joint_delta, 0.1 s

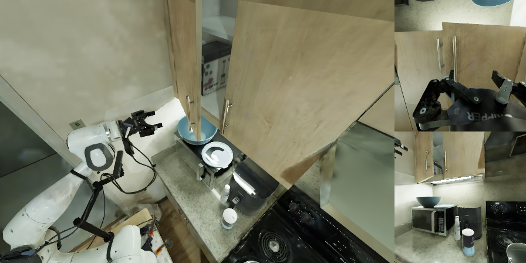R joints -25 -70 43 -129 6 152 37, 384 299 730, 99 -12 -8, 12 99 2, 88. Camera 201 -239 1208, 41 55 -72, 80 -60 0

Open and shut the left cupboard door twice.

R508491501487496496495501
